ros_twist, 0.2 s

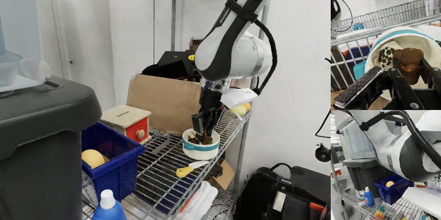R 602 -220 66, 9 0 -100, 17 99 1, 35. Camera 351 325 377, 57 -74 -35, -79 -61 2

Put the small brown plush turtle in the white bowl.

twist: {linear: {x: 0.001, y: -0.002, z: 0.001}, angular: {x: 0.00, y: 0.00, z: 0.00}}
gripper: {position: 0.000}
